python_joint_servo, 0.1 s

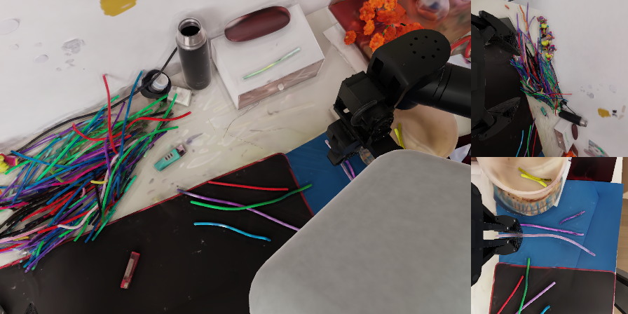R joints -25 -55 47 -109 31 -51 92, 249 -232 60, -17 -1 -99, -5 100 0, 5. L joints 33 8 59 -140 0 45 -77, 266 444 216, 74 -31 -60, -37 -93 1, 92. Camera 160 70 905, 23 -11 -97, -44 -90 0
right.servo_j([-0.436, -0.959, 0.813, -1.909, 0.545, -0.897, 1.602])
right.gripper.move(0.005)
left.servo_j([0.573, 0.140, 1.033, -2.439, -0.006, 0.794, -1.336])
left.gripper.move(0.092)

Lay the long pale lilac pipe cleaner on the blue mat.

right.servo_j([-0.433, -0.952, 0.814, -1.892, 0.562, -0.908, 1.589])
right.gripper.move(0.001)
